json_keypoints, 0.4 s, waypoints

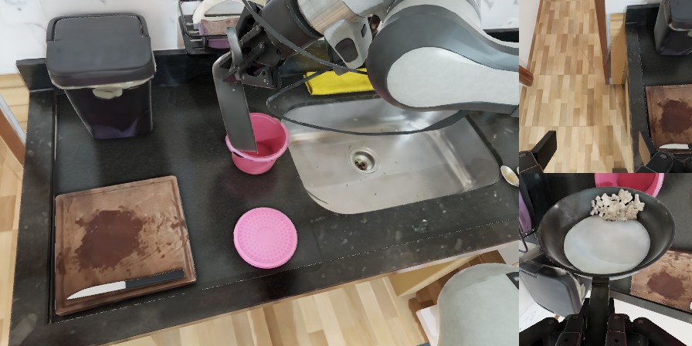R 506 -126 474, 31 48 -82, -93 0 -36, 21. L 346 361 542, 45 1 -89, -2 -100 -2, 88. Camera 71 -3 864, 51 -25 -83, -26 -96 13
{"right": {"points": [468.5, -184.1, 572.3, 525.0, -125.9, 481.6, 487.0, -126.0, 467.0]}, "left": {"points": [291.5, 358.8, 648.7, 345.2, 306.5, 540.6, 346.9, 414.5, 543.1]}}

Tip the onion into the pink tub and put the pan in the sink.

{"right": {"points": [463.2, -217.1, 566.9, 515.0, -150.3, 481.0, 496.4, -148.4, 473.7]}}
